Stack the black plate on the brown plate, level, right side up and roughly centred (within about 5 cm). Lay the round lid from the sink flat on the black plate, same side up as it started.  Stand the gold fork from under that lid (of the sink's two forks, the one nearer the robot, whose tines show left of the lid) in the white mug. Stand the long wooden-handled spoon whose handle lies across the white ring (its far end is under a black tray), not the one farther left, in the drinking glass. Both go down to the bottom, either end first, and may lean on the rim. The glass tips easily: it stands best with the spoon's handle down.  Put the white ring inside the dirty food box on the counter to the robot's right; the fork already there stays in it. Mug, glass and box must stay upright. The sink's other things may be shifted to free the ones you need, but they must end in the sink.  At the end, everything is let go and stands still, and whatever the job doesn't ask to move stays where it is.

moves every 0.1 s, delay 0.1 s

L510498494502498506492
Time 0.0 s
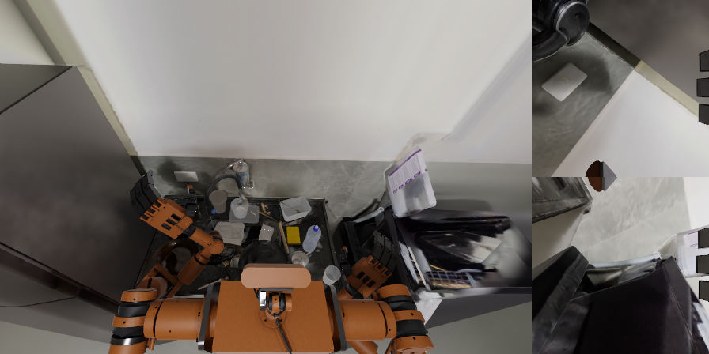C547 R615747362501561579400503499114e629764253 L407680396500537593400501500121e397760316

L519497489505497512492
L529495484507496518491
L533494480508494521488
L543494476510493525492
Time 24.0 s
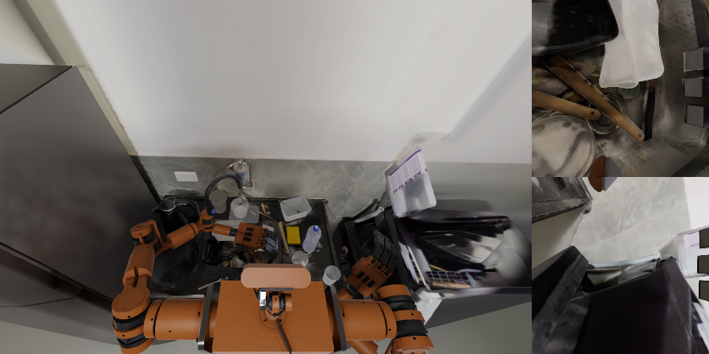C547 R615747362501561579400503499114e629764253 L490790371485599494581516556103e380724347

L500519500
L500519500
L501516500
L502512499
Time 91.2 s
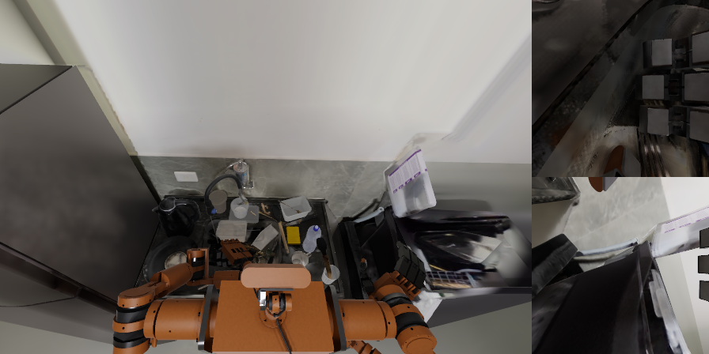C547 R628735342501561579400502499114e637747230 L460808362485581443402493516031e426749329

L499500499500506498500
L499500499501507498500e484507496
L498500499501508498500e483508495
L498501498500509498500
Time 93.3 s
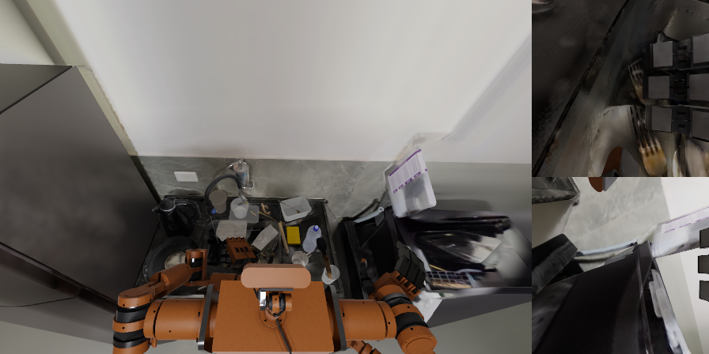C547 R628735342501561579400502499114e637747230 L469804365484586451405499530041e426750328

L524496507503495498506
L518500505502496498506e520501488
L512503503e512503488
L505506501
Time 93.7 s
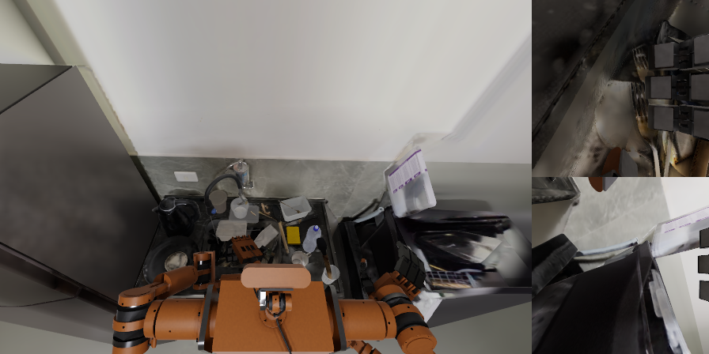C547 R628735342501561579400502499114e637747230 L477804367490588454403501523046e435749324

L501507500
L497506500
L495505500
L492503499
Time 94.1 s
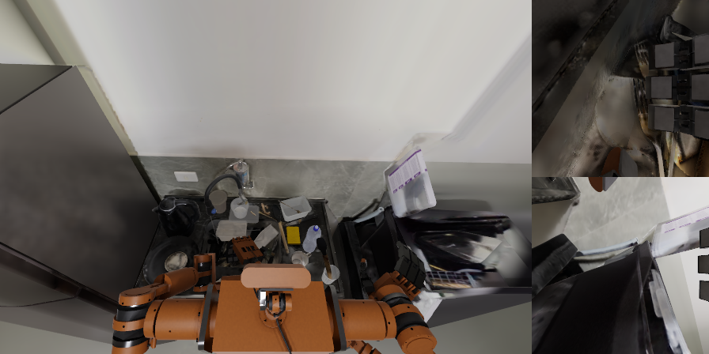C547 R628735342501561579400502499114e637747230 L477806367491588454403501523046e435750323

L488501499
L487500499e486507497
L486500499e486507497
L487501498
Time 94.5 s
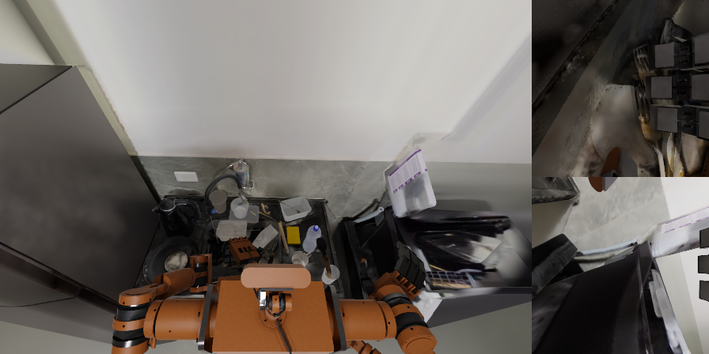C547 R628735342501561579400502499114e637747230 L472807367490588454403502523046e430752323

L488500498501502500500
L489500496501504500500
L489500495500504500500
L490500494500504500500
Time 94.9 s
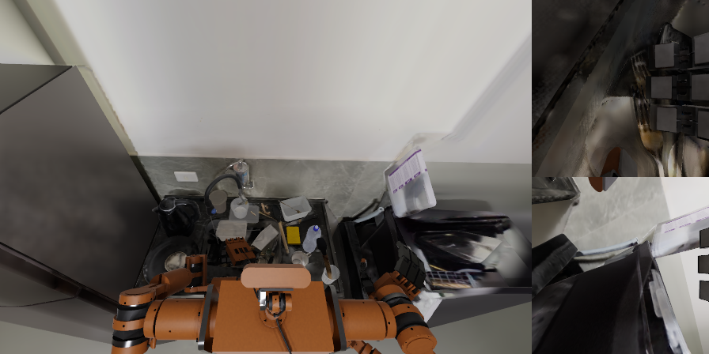C547 R628735342501561579400502499114e637747230 L468807365489589455404502527046e424754323

L490500494500505500500
L492500495500505500500
L494500497500503500500
L496500498
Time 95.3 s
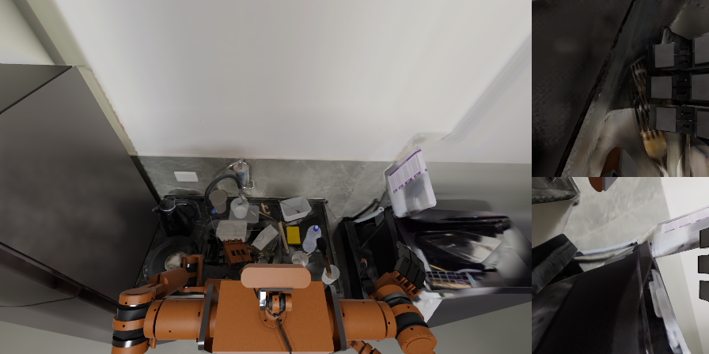C547 R628735342501561579400502499114e637747230 L465807363487589456405502532046e419755323

hold
hold
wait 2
L501497500
L502493500
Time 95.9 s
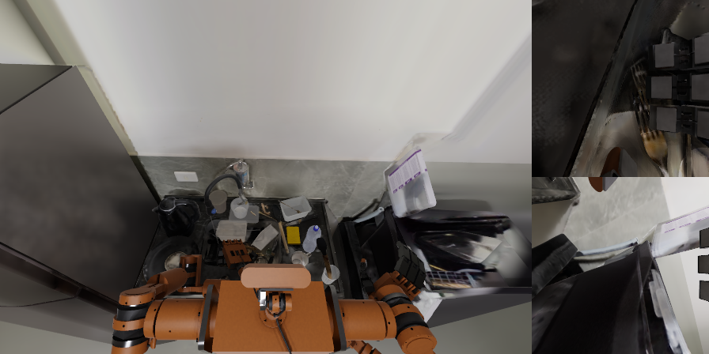C547 R628735342501561579400502499114e637747230 L464807363486589456405502533046e418755324

L507492502
L511492504500498500500
L516496505500496500500
L520499505500496499500
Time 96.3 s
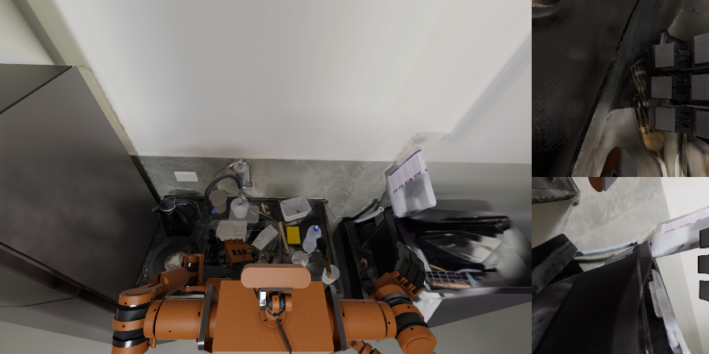C547 R628735342501561579400502499114e637747230 L467804363486588455405501531046e421754324

L515502503500497499500
L509505502
L503507501
L499508500e500505491
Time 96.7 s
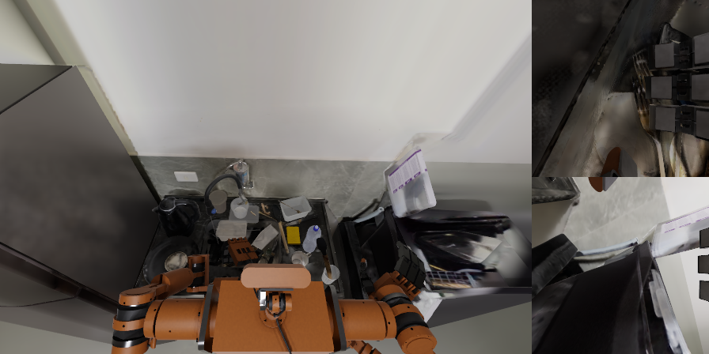C547 R628735342501561579400502499114e637747230 L472805365489588455404502527046e427753323

L495506499e495506492
L492504498500501500500
L489501497500502500500
L488500497500503500500
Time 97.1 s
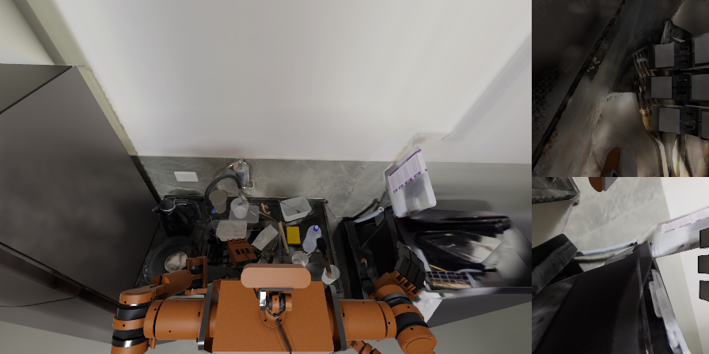C547 R628735342501561579400502499114e637747230 L469807365489589455404502529046e424755321

L487501497
L487501497500502500500
L488499497500502500500
L489498498500502500500
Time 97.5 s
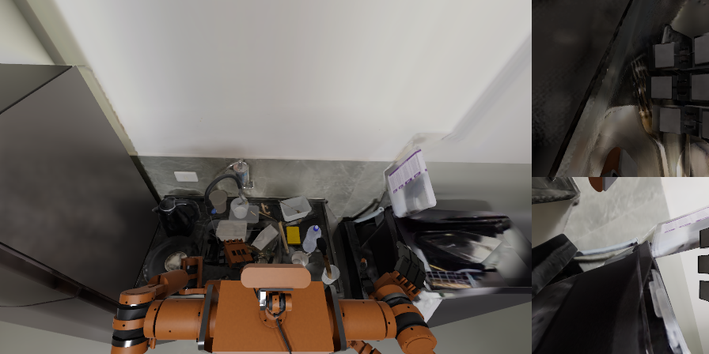C547 R628735342501561579400502499114e637747230 L465807363488589455405502531046e419756322

L493494500
L497491501501501500500
L508489505502503498500
L516489508503504497500
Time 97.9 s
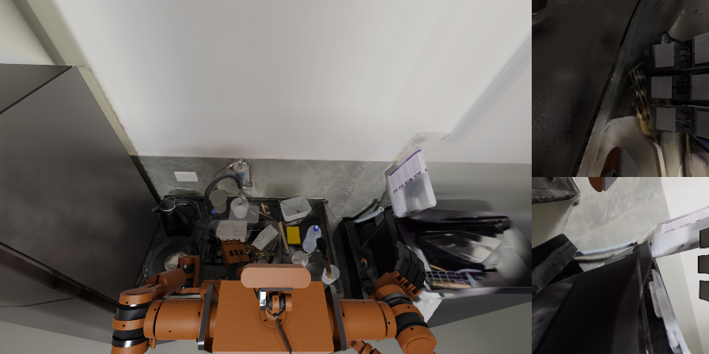C547 R628735342501561579400502499114e637747230 L463804363487589456406503534046e416756323

L523490511504505496500
L527490512504506495500
L524491511504506495500
L519493509503505496500
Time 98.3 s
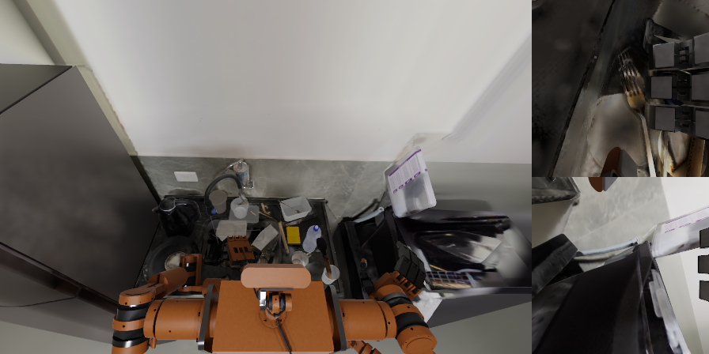C547 R628735342501561579400502499114e637747230 L473800368489592462409507542046e418754324

L510496505501502498500
L503499501e501502496
Le500503496
hold
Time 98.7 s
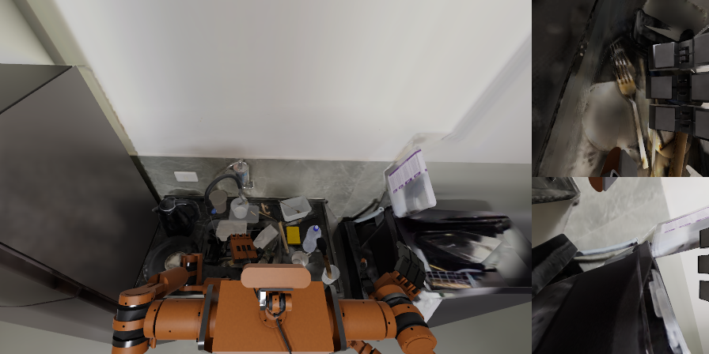C547 R628735342501561579400502499114e637747230 L476799369490593464410507544046e419754324

hold
hold
L506500505501503499500
L512500510501505498500
L518501514502507496500
